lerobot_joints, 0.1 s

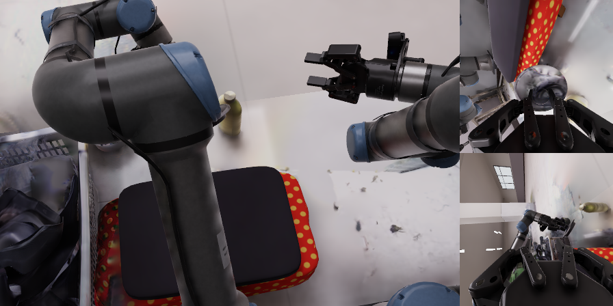R joints -94 -112 -132 39 151 67, 490 -158 437, 48 85 -21, -10 -18 -98, 60. L joints -84 -135 -73 -104 70 -108, 580 63 222, -58 -41 -70, 62 34 -71, 38. Camera -125 100 1213, 50 -8 -86, -16 -99 0
{"right_j1.pos": -93.6, "right_j2.pos": -111.6, "right_j3.pos": -132.3, "right_j4.pos": 38.7, "right_j5.pos": 151.3, "right_j6.pos": 66.8, "right_grip.pos": 68, "left_j1.pos": -83.8, "left_j2.pos": -135.2, "left_j3.pos": -72.7, "left_j4.pos": -103.9, "left_j5.pos": 69.9, "left_j6.pos": -107.7, "left_grip.pos": 44}

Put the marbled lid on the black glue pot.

{"right_j1.pos": -93.6, "right_j2.pos": -111.6, "right_j3.pos": -132.3, "right_j4.pos": 38.7, "right_j5.pos": 151.3, "right_j6.pos": 66.8, "right_grip.pos": 69, "left_j1.pos": -83.5, "left_j2.pos": -133.3, "left_j3.pos": -78.4, "left_j4.pos": -89.0, "left_j5.pos": 75.4, "left_j6.pos": -98.6, "left_grip.pos": 0}
